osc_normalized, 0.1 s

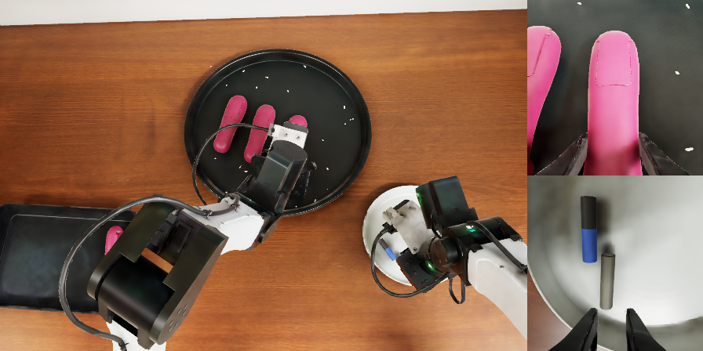R 218 -196 49, 12 5 -99, 57 -82 2, 18. L 418 22 35, 72 -19 -66, -27 -96 -1, 30. Camera 29 37 925, 37 3 -93, 0 -100 -3

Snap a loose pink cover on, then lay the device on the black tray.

[0.000, 0.000, 0.000, 0.000, 0.000, 0.000, 0.59, 0.005, -0.006, 0.008, -0.002, -0.004, 0.001, 0.61]
